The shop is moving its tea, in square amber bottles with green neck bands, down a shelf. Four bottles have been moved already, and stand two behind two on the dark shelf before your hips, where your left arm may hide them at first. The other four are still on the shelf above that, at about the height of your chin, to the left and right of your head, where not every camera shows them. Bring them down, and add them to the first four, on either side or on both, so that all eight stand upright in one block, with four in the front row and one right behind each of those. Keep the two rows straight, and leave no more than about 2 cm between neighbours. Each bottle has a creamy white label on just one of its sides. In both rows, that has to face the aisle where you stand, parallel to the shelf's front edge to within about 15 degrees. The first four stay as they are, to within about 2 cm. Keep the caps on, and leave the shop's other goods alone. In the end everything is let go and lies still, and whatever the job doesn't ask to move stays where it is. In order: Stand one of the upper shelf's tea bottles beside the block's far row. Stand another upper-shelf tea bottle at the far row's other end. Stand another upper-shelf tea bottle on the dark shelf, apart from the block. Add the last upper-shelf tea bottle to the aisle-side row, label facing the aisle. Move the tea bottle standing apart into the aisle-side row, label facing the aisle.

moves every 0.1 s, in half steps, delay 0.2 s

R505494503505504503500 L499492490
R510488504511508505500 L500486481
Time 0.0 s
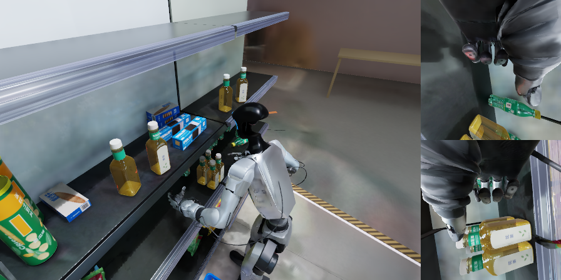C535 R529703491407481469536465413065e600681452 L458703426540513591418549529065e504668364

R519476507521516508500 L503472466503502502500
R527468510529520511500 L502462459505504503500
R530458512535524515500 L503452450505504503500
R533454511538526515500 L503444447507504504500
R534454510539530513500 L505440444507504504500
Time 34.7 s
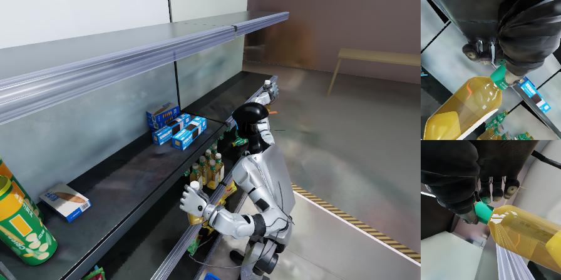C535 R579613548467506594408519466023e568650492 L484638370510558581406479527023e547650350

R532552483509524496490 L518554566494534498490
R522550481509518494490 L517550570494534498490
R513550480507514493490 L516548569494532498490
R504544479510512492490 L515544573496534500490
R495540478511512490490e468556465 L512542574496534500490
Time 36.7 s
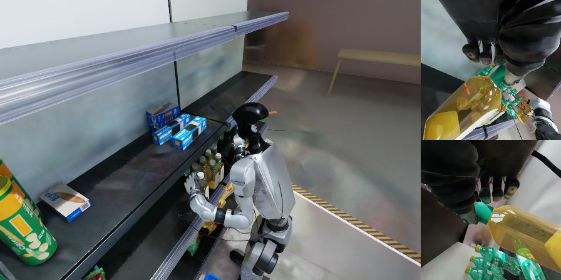C535 R556673537484509598403517483023e542688459 L486679425557559557440483578022e526679372

R458510492513494494490 L512510552501518506490
R459508493513494494490 L514508549503518507490
R461510494512494496490 L513508546503516507490
R464508494512496496490 L513506544503514507490
R467508493512496496490 L512506541503512507490
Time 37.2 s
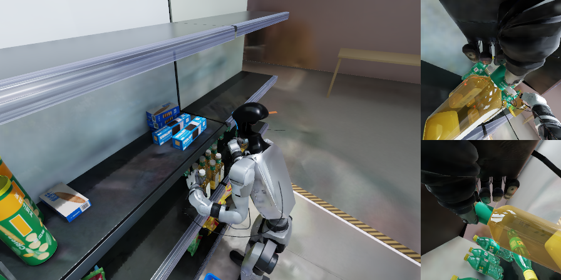C535 R547682534483509598403518482023e541688454 L487686436562559551447484583022e522681379

R468508494512496496490 L510504540503512507490
R472506496512494496490 L509502534503510507490
R479496499512494496490 L507494523505508508490
R481492500512494496490 L504492519505508508490
R483490501512496496490 L503490521505508508490
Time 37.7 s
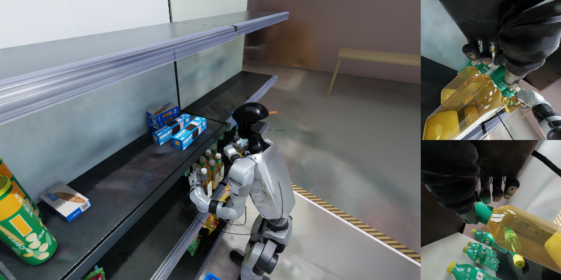C535 R542689532482509598404518481023e540688452 L489691444565559548450485586022e520682384

R483492501512496496490 L503488521505506508490
R486488503511496498490 L503486514505506508490
R488484504511496498490 L503484514505506510490
R489484502511496498490 L502484515505506510490
R486486503512496496490 L501486517506506509490
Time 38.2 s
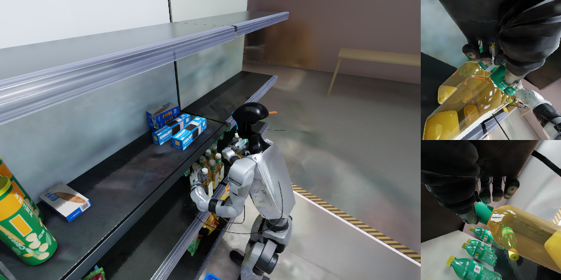C535 R539693531481509598404518480023e541688452 L490694447566558547451486586022e519682386

R486486503514496497490 L501486517506506509490
R490484505511496498490 L501482513506506509490
R494476506513496499490 L500478507506504509490
R497472508514498497490 L497476505506504509490
R496470507514498497490 L497476505506504509490
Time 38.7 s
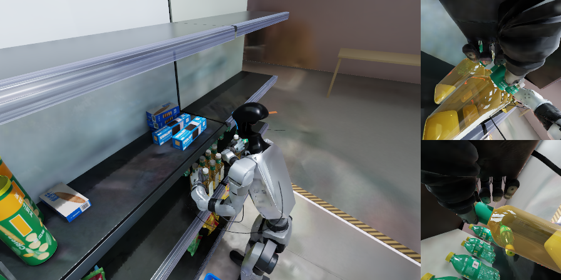C535 R538696530480509598404518479023e541688452 L491696450567559546452486587022e518682388

R496472507512498496490 L498476503504504509490
R496472507511496498490 L496476502505504510490
R492476505509496496490 L496478502506502506490
R495482504507498497490 L499488502
R499492502 L499490502
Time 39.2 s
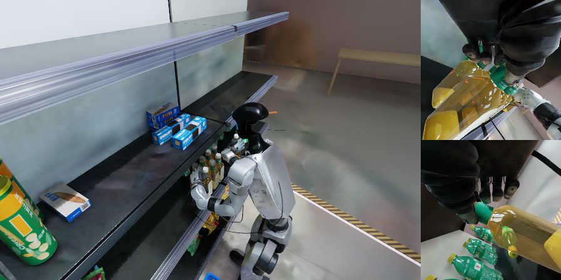C535 R538694531480506598404519479023e541688453 L491694450565560546454484587022e518682388

L499496502
hold
hold
hold
R502506501499500502490 L502504508498498499490
